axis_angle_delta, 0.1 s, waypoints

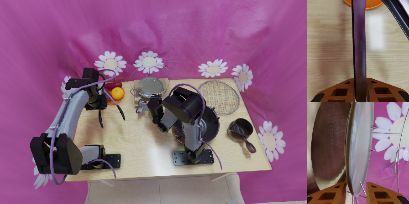R 345 -58 63, 96 3 -28, 28 2 96, 18. L 228 219 166, 25 1 -97, 5 -100 0, 8. Camera -199 -13 848, 54 -4 -84, -5 -100 1

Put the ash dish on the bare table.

right position: 0.4 0.2 -0.4; rotation: -0.63 0.62 0.47 1.6; gripper: 1.7
left position: 0.1 0.0 0.1; rotation: 0.29 -0.96 0.01 0.4; gripper: 0.0
